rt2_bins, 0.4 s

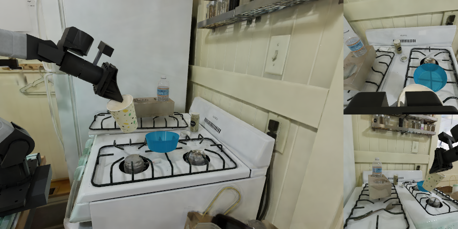R 294 79 214, 89 8 -45, 1 -99 -15, 4. Camera 175 -539 367, 44 84 -31, 89 -45 4

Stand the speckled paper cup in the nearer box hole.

0 130 145 131 109 143 175 245
